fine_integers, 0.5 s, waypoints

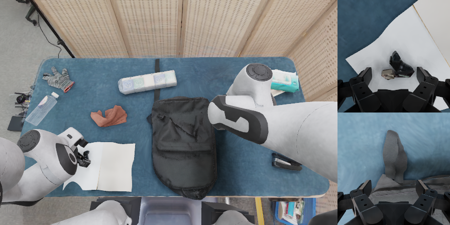R 452 -209 108, 0 0 -100, -100 8 0, 78. L 240 418 23, 0 0 -100, -53 -85 0, 78. Camera 157 8 853, 36 4 -93, 7 -100 -1
45169,-20934,10778,21278,-23066,-14,7801,23956,41795,2316,30174,-8745,29,7799

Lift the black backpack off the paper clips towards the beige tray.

45170,-20933,10770,21282,-23065,-7,7816,25319,40459,9888,29216,-9893,939,7288
